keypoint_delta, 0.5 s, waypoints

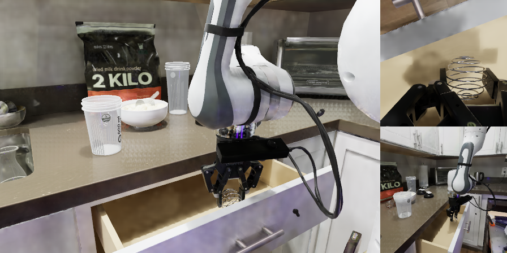R 94 359 540, 0 100 0, -98 0 -20, 51. Camera 268, 0 31 95, 100 0 0

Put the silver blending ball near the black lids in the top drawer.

R497537515461501492539501508
